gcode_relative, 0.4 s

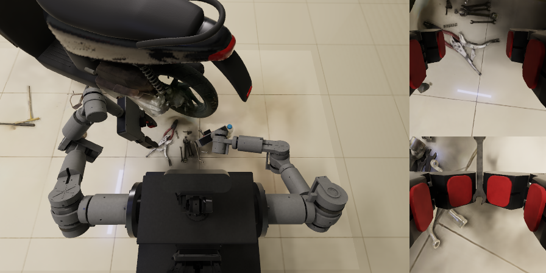R 473 -33 60, 28 15 -95, 49 -87 0, 1. L 395 252 330, 3 -27 -96, -100 -9 0, 106. Camera -28 -15 1425, 36 -1 -93, 0 -100 1

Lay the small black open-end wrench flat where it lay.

T1 G91 G1 X-0.8 Y-1.3 Z-8.3 A-1.1 B1.1 C-0.1 S0.0
